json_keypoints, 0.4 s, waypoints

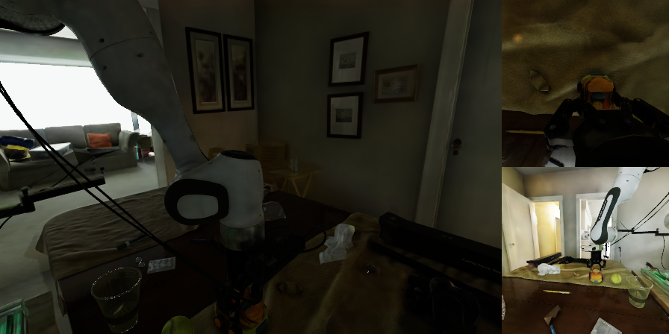R 445 -120 47, 0 -1 -100, -99 -12 0, 66. Camera 167 -456 479, 65 72 -25, 74 -67 -2
{"arm": {"points": [445.0, -118.1, 167.2, 488.0, -114.3, 47.3, 402.6, -125.0, 47.2]}}

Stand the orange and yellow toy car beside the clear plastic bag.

{"arm": {"points": [443.9, -115.1, 210.7, 466.5, -112.5, 90.7, 420.8, -118.2, 90.8]}}
